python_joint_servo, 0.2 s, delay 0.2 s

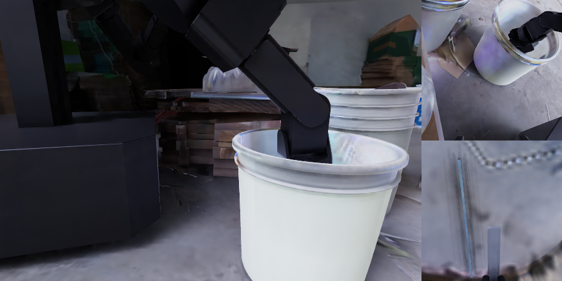R joints -52 37 93 -36 -20 41 15, 455 -429 98, 11 -8 -99, 96 -24 13, 4. L joints 36 -50 -19 134 94 26 -66, 351 145 573, 39 -76 -52, -64 -63 45, 28. Camera 191 -735 352, 24 94 -24, 97 -25 0
right.servo_j([-0.911, 0.651, 1.632, -0.628, -0.345, 0.720, 0.266])
right.gripper.move(0.004)
left.servo_j([0.622, -0.879, -0.331, 2.332, 1.649, 0.456, -1.150])
left.gripper.move(0.028)

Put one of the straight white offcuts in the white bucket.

right.servo_j([-0.865, 0.562, 1.662, -0.474, -0.313, 0.714, 0.189])
right.gripper.move(0.000)
left.gripper.move(0.030)
